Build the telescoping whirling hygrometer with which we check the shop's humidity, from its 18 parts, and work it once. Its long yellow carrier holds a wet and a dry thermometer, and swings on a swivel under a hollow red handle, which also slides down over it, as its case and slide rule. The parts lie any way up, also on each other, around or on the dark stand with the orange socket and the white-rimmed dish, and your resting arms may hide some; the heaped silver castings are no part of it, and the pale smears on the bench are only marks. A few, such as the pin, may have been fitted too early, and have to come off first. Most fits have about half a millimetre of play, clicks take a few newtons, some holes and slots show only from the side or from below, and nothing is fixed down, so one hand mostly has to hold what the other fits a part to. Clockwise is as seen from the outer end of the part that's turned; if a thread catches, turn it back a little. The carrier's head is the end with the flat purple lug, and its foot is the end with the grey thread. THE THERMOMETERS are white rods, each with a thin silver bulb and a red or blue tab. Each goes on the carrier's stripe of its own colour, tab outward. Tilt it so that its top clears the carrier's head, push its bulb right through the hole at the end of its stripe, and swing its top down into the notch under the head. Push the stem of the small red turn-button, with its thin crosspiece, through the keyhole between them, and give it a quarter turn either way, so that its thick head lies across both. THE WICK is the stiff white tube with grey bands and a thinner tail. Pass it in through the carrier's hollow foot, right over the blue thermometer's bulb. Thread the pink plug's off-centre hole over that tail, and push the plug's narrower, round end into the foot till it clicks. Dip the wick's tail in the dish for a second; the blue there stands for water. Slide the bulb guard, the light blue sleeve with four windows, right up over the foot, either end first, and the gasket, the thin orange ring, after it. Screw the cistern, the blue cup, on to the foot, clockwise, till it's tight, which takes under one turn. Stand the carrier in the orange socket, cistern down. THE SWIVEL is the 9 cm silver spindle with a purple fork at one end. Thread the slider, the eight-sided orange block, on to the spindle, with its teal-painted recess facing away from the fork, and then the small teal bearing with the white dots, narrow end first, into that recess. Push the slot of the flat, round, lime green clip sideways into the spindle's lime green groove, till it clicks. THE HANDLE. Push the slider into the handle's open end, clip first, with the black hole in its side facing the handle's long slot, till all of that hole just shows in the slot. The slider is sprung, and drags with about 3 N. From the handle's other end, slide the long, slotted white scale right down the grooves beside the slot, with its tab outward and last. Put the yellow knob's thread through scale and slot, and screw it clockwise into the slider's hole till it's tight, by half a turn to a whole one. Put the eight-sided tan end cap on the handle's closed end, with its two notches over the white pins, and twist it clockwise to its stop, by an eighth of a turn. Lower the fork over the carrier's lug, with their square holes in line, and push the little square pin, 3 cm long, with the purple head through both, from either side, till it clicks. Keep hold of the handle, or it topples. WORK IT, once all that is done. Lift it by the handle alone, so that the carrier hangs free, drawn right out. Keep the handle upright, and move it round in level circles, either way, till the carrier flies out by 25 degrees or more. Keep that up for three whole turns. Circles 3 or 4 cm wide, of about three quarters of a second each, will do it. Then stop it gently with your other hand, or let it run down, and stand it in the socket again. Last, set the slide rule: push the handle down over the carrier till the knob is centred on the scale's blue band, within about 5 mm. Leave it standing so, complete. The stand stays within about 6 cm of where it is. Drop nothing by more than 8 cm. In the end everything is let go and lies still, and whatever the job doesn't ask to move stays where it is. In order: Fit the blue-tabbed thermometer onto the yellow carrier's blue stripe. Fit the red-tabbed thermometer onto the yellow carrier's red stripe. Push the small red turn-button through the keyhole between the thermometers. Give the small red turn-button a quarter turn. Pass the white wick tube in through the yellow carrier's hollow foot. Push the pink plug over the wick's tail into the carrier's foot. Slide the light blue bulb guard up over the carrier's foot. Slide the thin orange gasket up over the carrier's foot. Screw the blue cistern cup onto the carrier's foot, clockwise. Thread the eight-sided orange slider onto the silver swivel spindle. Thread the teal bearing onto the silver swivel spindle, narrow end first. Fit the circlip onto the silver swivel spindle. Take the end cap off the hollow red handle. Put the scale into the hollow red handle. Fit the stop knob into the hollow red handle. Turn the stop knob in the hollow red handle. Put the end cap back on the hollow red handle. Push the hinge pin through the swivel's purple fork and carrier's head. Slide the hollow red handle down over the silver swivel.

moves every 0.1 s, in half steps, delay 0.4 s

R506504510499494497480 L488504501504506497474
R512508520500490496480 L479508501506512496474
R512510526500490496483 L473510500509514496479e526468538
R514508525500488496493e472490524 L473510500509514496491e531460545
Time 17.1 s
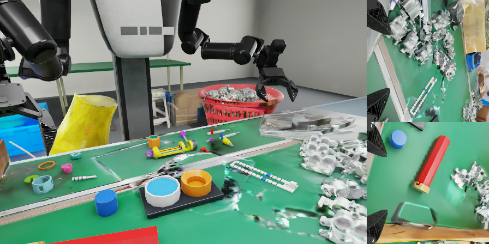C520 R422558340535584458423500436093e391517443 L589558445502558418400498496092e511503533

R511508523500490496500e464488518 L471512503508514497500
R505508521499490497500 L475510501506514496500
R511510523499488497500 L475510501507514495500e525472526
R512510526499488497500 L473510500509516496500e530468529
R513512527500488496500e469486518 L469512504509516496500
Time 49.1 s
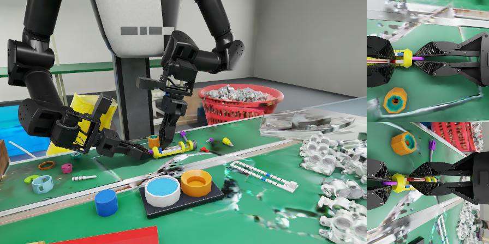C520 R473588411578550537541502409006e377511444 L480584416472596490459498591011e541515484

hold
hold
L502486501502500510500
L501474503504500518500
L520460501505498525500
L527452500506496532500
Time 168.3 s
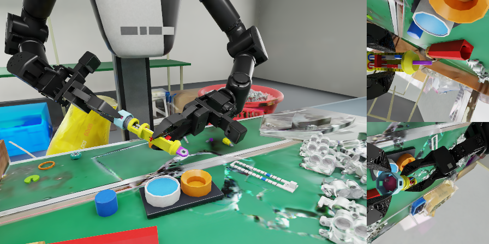C520 R462548383585532458488434426042e361491471 L480557368430516431516409463033e557506480

R512504495
R512504495
R512502495
R509502496
R509502496
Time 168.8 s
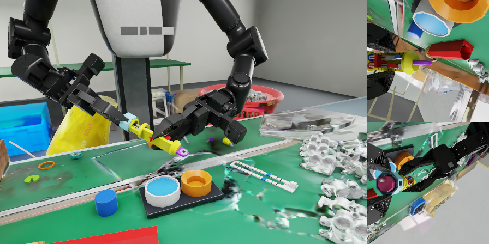C520 R465550381585532457488434426042e363494470 L480557368430516431516409463033e557506480

R508502497
R505502498
R505502498
R506502496
R508502497
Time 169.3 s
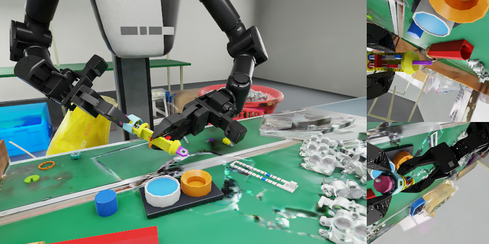C520 R468550380585532457488434426042e365496469 L480557368430516431516409463033e557506480

R509504496
R509504496e495504488
R508502497e495502488
R507502499
R505502498
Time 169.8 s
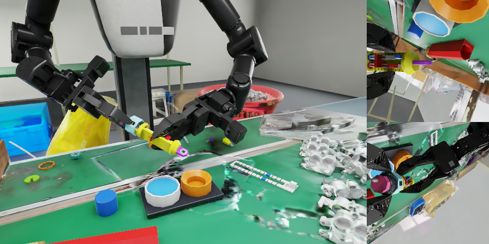C520 R469551379585531457488434426042e365497468 L480557368430516431516409463033e557506480

R503502499
hold
hold
hold
R500500500500500500514
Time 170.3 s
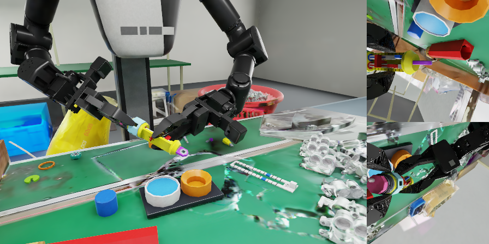C520 R471551379585531457487434426042e365498467 L480557368430516431516409463033e557506480

R500500500500500500510
R500500500500500500508
hold
hold
hold
hold
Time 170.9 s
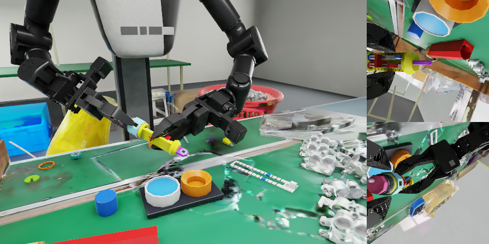C520 R471552379585531457487434426050e365498467 L480557368430516431516409463033e557506480

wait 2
R491496504
R481492511
R474490512
R473490513
R473490513
R473490513
R475490510
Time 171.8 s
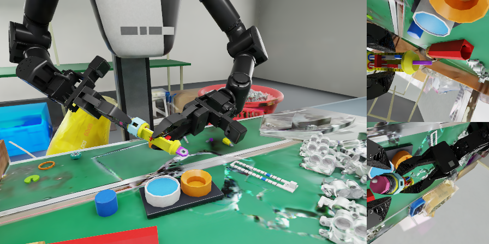C520 R468551380585531457487434426050e364496468 L480557368430516431516409463033e557506480

R475494510501498503500
R474496512500498504500
R471498512502498505500
R471498512502498505500
R474498512
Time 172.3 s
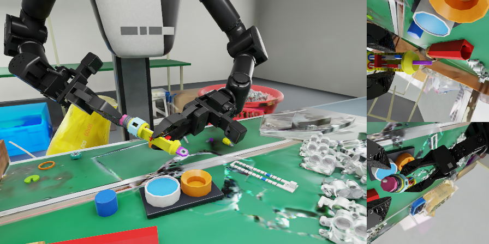C520 R462549383585532458488434426050e360490470 L480557368430516431516409463033e557506480

R475504510501496507505
R472510506503496513505
R472508506502496514500
R473508509501496512500
R474510507502494510500
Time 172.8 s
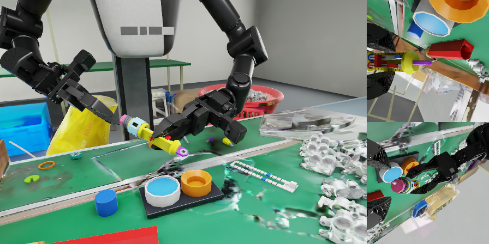C520 R455549386584537460493434425051e356485471 L480557368430516431516409463033e557506480

R475512505503494513500
R475512505502494514500
R474512507502494514500
R474512507502494514500
R475512505503496513500
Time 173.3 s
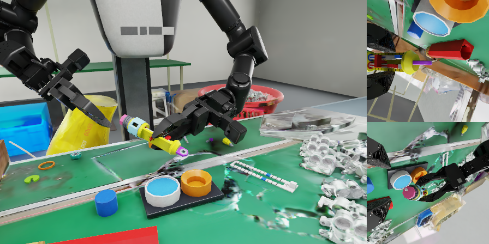C520 R448552388581547465504436424055e352480471 L480557368430516431516409463033e557506480

R475512505503496513500
R475512505503494513500
R475512505502494514500
R475512505502494514500
R477510506501494512500
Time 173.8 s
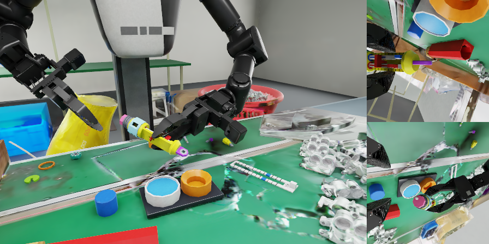C520 R442556389576557469515439422055e349477469 L480557368430516431516409463033e557506480

R475512505501494512500
R474514507502494514500
R474514507502494514500
R475512505503494513500
R475512505503496513500
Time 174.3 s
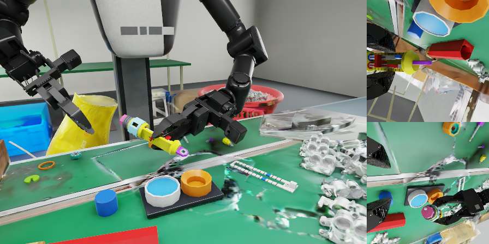C520 R436559391570566475526442423055e347474468 L480557368430516431516409463033e557506480

R478510504503496513507
R477512506503494513507
R475512505502494514505
R474512507502494514500
R479510507501494512500
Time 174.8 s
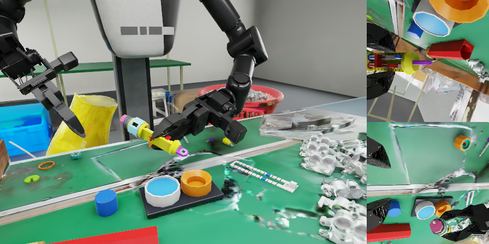C520 R429563393563575479536448422056e345471466 L480557368430516431516409463033e557506480

R475512505503494513500
R475514505502494514500
R476512504502494514500
R476512508503494513500
R477512506501494512500
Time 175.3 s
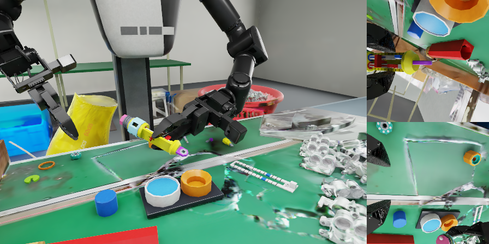C520 R423567394554583484546455424061e344469465 L480557368430516431516409463033e557506480

R477512506503496513500
R477512506503494513500
R477512506503494513500
R474514507502494514500
R477512506503494513500
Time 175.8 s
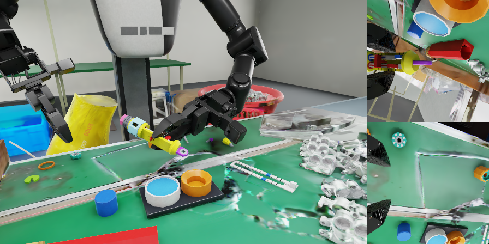C520 R416570396544589488555463425061e342468462 L480557368430516431516409463033e557506480

R479512510503494513500
R476514508502494514500
R478512509503494513500
R477512506503494513500
R478512504503494513500
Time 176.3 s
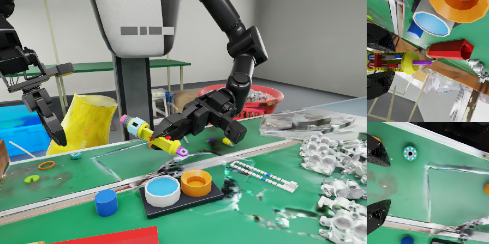C520 R410574397533594492563472428061e341468460 L480557368430516431516409463033e557506480

R479512505503496513500
R479512507503496513500
R481512506502494510500
R482510504502494510500
R482510504502496510500
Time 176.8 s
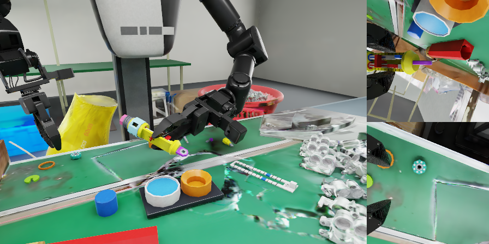C520 R403577399522598495569481430061e341467457 L480557368430516431516409463033e557506480

R487510504503496508500
R488508505502498505500
R489506504502498505500
R489506504502498505500
R490506502501498507500
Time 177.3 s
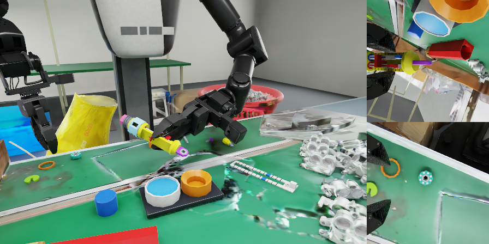C520 R399580400513599498573489433061e340468455 L480557368430516431516409463033e557506480

R489506504502498505500
R494504504501498503500
R492504503500498504500
R492504503
R495504502501498503500
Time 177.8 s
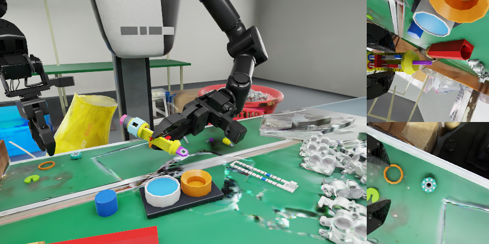C520 R396581401508600499575494434061e340468453 L480557368430516431516409463033e557506480

R492504503502498505500
R492504503
R495504502501498503500
R492506503500496504500
R492506503
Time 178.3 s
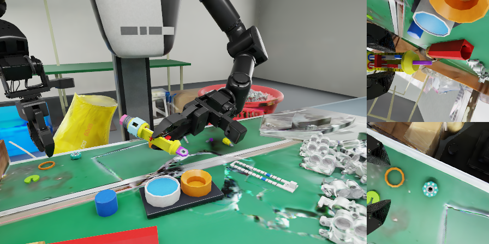C520 R394582401505600500576496435061e340468452 L480557368430516431516409463033e557506480

R492504503503498504500
R493504501502498505500
hold
hold
hold
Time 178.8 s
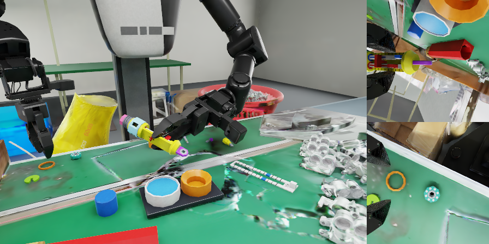C520 R392583402501600501577500437061e340469451 L480557368430516431516409463033e557506480

hold
R499506502
R499512502
R502516501
R500514500
R500512500
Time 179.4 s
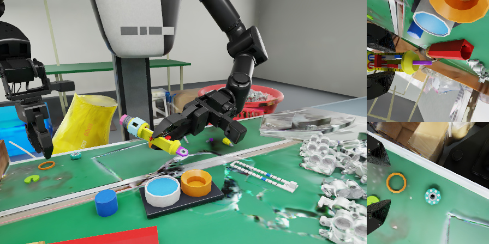C520 R391584402499600501578501437061e340470450 L480557368430516431516409463033e557506480

R500512500
R502510501501502498500
R502508501
R502508501
R502510501
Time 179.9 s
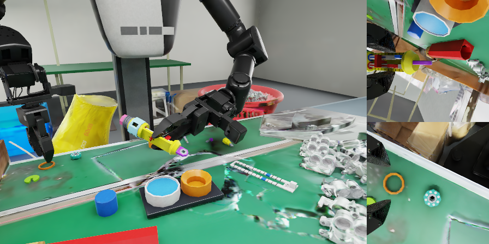C520 R391588402499600501578501437061e340471450 L480557368430516431516409463033e557506480

R500510500
R502508501
R502508501
R502510501
R502510501
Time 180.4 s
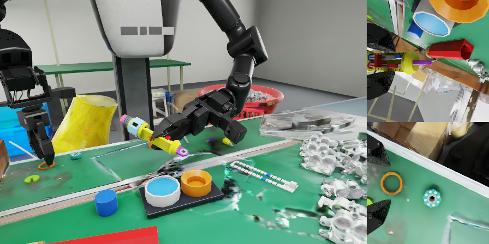C520 R391590402500600501577501436061e341473449 L480557368430516431516409463033e557506480

R502510501
R502508501
R502506501500500500491
R502502501500500500491
R502500501500500500493
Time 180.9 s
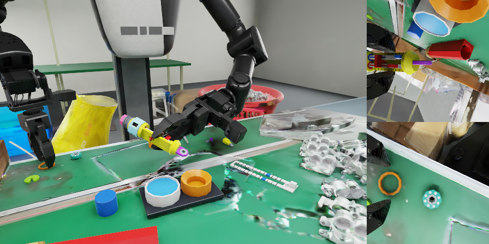C520 R391592402500600501577501436061e341474449 L480557368430516431516409463033e557506480

hold
hold
hold
hold
R502500501500500500477
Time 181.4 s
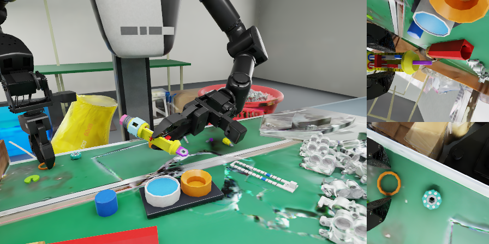C520 R391592402500600501577501437053e341474449 L480557368430516431516409463033e557506480

R500500500500500500477
R499502502500500500482
R496504503500500500486
R496504503500500500486
R496504503500500500486
R496504503
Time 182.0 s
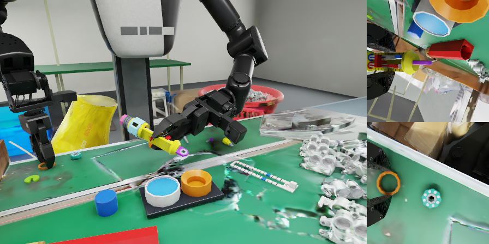C520 R392592402500600501577501437044e341474449 L480557368430516431516409463033e557506480

R496502503
R496502503
R496504503
R496504503
R496504503
R496504503
R496504503
R504474502499502497490
R509442500499502493490
R533420492494504481490
R548416489489506472490
R556420490489508468490
R555424488488508467490
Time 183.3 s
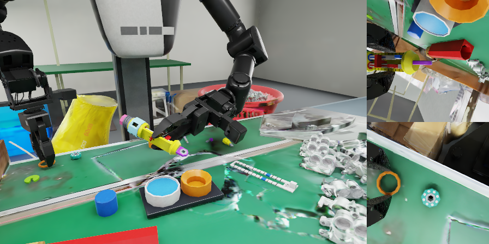C520 R393587402503600501577498436044e341471452 L480557368430516431516409463033e557506480

R557428489488508467490
R556430490489508468490
R557436489488508465490
R558440487488508465490
R557450489489510468490
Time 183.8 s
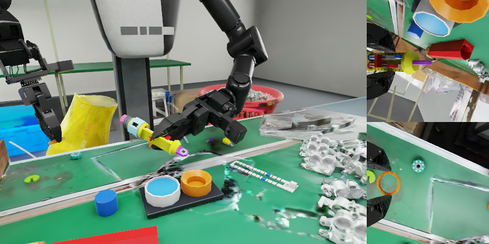C520 R409567399532594490568470433044e341462463 L480557368430516431516409463033e557506480

R559454489488508467490
R546468494491506473490
R528484494495504484490
R525488495496504487490
R527488496496504485490
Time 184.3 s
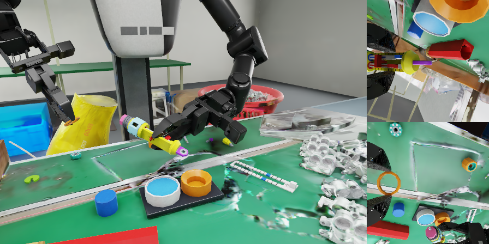C520 R425551396559578477549443434044e344459471 L480557368430516431516409463033e557506480

R522490496497502487490
R523490494496502487490
R526490493495504484490
R526494493496504485490
R528494494496504487490
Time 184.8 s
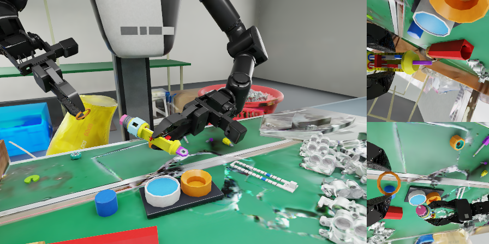C520 R432548395568568472538435435044e346462474 L480557368430516431516409463033e557506480

R525492495496502487490
R525494495496502487490
R525498490496504487490
R529498492495504484490
R529498492495504484490
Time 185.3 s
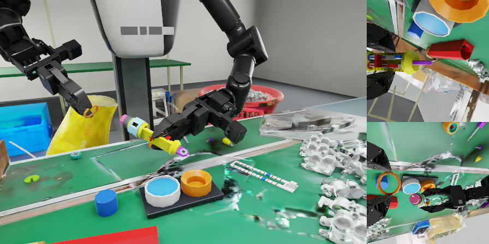C520 R438545393575558467528428436044e347466474 L480557368430516431516409463033e557506480

R521500493497502487490
R521500493496502489490
R522502491496502489490
R524502492496502489490
R521504490496502489490
